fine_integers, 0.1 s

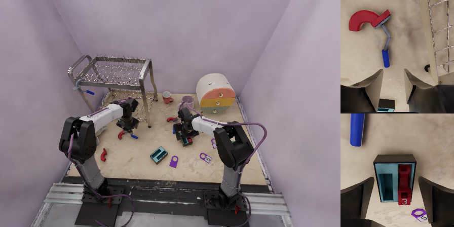R 342 -121 24, 32 10 -94, 31 -95 0, 87. L 358 220 69, 18 23 -96, 90 -43 7, 40. Camera -91 -47 801, 63 4 -78, 4 -100 -1
34201,-12125,2441,-30058,-4847,-5263,8739,35782,21989,6925,-25478,-16167,-4267,4031

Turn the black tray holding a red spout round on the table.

34202,-12125,2442,-30058,-4847,-5263,8786,34004,21551,6347,-25271,-16193,-2872,3912
